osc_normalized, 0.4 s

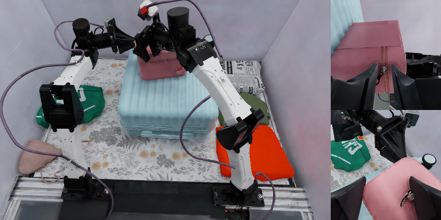R 443 96 396, 49 84 -23, 87 -48 11, 74. L 518 139 342, 29 -96 2, -2 1 100, 25. Camera -97 -3 847, 51 0 -86, 3 -100 1

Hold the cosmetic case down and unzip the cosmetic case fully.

[0.000, 0.001, 0.000, 0.000, 0.000, 0.000, 0.26, -0.001, 0.002, -0.020, 0.000, -0.007, -0.029, 1.00]
